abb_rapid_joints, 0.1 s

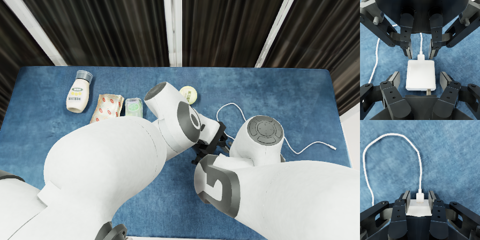R joints 29 15 -19 -149 17 163 72, 425 -197 37, -1 0 -100, -85 52 1, 32. L joints -31 38 0 -110 -58 130 92, 453 -151 33, -33 -56 -76, -86 51 0, 67. Camera 245 -43 843, 39 2 -92, 0 -100 -2
T_ROB_R: MoveAbsJ [29.3,15.2,-18.7,-149.4,16.5,162.8,71.8], vmax, fine, tool0;
T_ROB_R: g_MoveTo 31.7;
T_ROB_L: MoveAbsJ [-30.6,38.3,0.4,-109.6,-58.2,129.5,91.7], vmax, fine, tool0;
T_ROB_L: g_MoveTo 67.4;

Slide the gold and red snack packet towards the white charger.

T_ROB_R: MoveAbsJ [31.1,10.7,-22.2,-151.0,11.7,160.1,74.7], vmax, fine, tool0;
T_ROB_R: g_MoveTo 32.1;
T_ROB_L: MoveAbsJ [-29.5,35.8,1.6,-110.0,-55.6,126.5,91.1], vmax, fine, tool0;
T_ROB_L: g_MoveTo 66.3;
